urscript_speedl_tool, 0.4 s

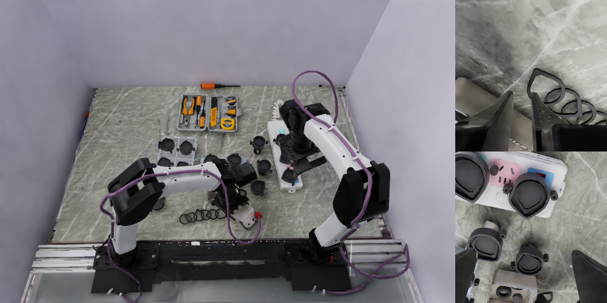R 225 812 458, 24 97 7, 33 -1 -94, 88. L 7 923 337, 19 97 -18, -68 -1 -74, 17. Camera 953, 1 85 52, 100 -1 0

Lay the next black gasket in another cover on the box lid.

speedl(in_tool([0.000, 0.000, 0.000, 0.00, 0.00, 0.00]), a=5) # right
rq_move(1) # right
speedl(in_tool([-0.004, 0.000, 0.011, 0.00, 0.00, 0.00]), a=5) # left
rq_move(207) # left
